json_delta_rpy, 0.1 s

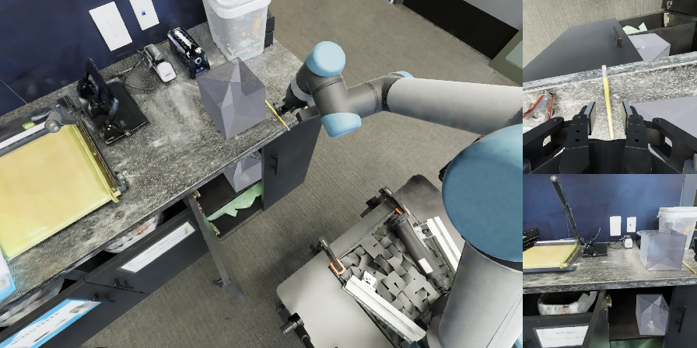R 722 6 465, 36 1 -93, 12 99 5, 30. Camera 298 384 1147, 37 -25 -89, -56 -83 0

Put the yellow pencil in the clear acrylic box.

{"arm": {"position": {"x": -0.4, "y": -0.5, "z": -1.9}, "rotation": {"roll": -0.6, "pitch": 0.1, "yaw": 0.8}, "grip": 0.35}}
